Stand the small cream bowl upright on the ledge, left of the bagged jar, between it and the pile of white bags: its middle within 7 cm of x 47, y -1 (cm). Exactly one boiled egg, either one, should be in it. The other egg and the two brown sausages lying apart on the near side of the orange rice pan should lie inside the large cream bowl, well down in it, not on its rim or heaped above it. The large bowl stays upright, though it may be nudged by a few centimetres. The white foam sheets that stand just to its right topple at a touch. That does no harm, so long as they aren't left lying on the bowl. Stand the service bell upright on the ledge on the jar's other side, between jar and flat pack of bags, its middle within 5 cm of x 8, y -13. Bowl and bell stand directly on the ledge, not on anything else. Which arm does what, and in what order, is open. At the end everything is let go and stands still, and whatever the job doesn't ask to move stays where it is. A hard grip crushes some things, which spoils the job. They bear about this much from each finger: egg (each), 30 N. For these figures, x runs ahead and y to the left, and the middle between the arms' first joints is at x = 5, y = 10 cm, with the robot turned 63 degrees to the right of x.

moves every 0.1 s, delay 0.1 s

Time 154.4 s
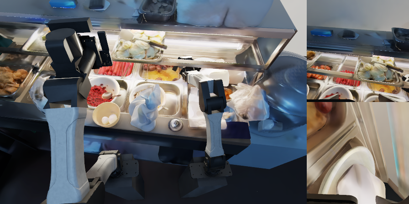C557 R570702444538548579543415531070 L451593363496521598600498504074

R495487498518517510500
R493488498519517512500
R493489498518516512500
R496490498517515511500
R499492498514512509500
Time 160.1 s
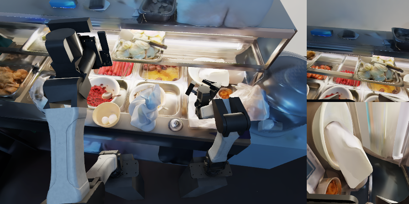C557 R589692399548517586521403508070 L451593363496521598600498504074

R509503495495498502500
R508502495495498502500
R505500496497498501500
R502498497498498501500
R501496497
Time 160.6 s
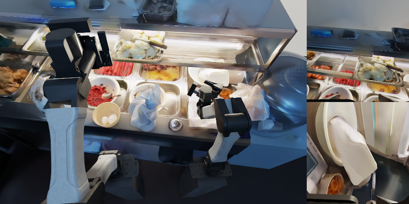C557 R592695399549521585522403512070 L451593363496521598600498504074

R501496497
R501496497
R501496497
R501496497
R501499498
R500503499
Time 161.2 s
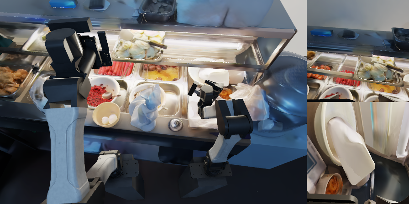C557 R592693398548521585522403512070 L451593363496521598600498504074

R500504499
R500502499
hold
hold
hold
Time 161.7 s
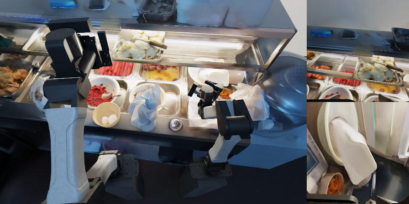C557 R592694398547523585522404514070 L451593363496521598600498504074

hold
R502501503500499499500
R504503506500497498500
R507507512499494495500
R509512519498491492500
R509516525497488489500
R508515529497486488500
R506505533500486489500
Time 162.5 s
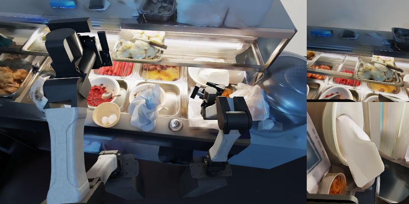C557 R596700400543526587518404520070 L451593363496521598600498504074

R504494536503487490500
R500487532505490492500
R499486529505492493500
R500491525504493494500
R502495523503495494500
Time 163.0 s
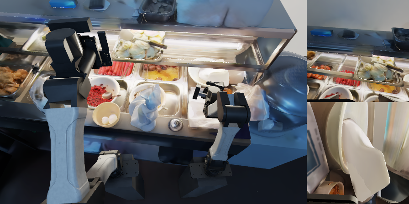C557 R598702408534525591510403523070 L451593363496521598600498504074

R503497521502496495500
R502496520502496495500
R501495520502496495500
R501497517502497496500
R502499515501497496500
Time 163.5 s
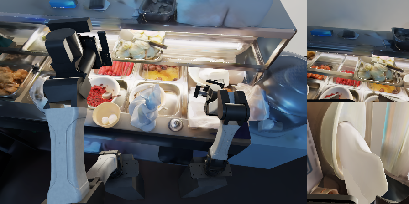C557 R599701413531523592507403522070 L451593363496521598600498504074

R502501514500498496500
R502500513500498496500
R501501512500498496500
R500502510500498497500
R500503509500499497500
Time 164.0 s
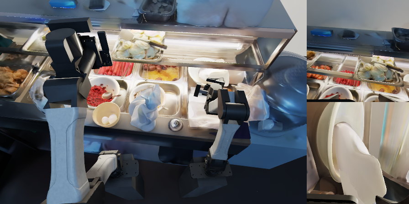C557 R599700414530522593506402521070 L451593363496521598600498504074

R501503509500499497500
R501503509500499497500
R501501507
R500498504
R500495503
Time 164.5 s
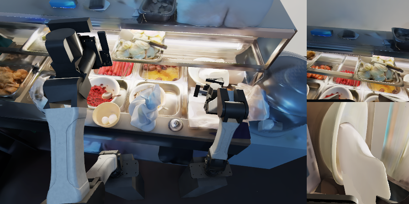C557 R599702416530523593504403523070 L451593363496521598600498504074

R500496502
R500496502
R500498501
hold
hold
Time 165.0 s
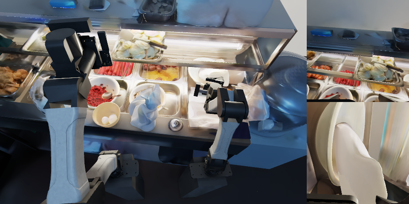C557 R599701417529521593503402521070 L451593363496521598600498504074

hold
R499499500
R499498501501500500500
R498493502503500501500
R497489504505500501500
R495485507508499501500
R492482509509498502500
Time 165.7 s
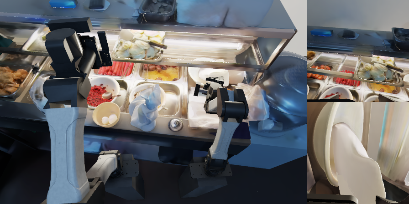C557 R599699417530519594503402519070 L451593363496521598600498504074

R490482512510497502500
R489482514510495502500
R485480516509494499500
R480480517507492496500
R476483516504491492500
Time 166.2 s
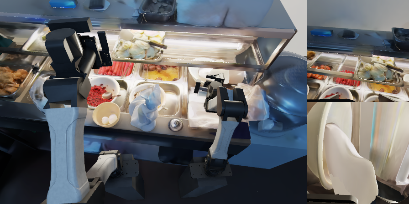C557 R599695421528511595502401511070 L451593363496521598600498504074

R474486515501491489500
R476490512499492489500
R478492511499493490500
R478493511498493490500
R478494511498492491500
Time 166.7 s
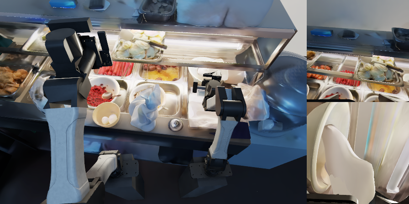C557 R595691423525507597490401510070 L451593363496521598600498504074

R478495511498492492500
R478497510498492493500
R477498510497492494500
R479500510498493496500
R481501509498493498500
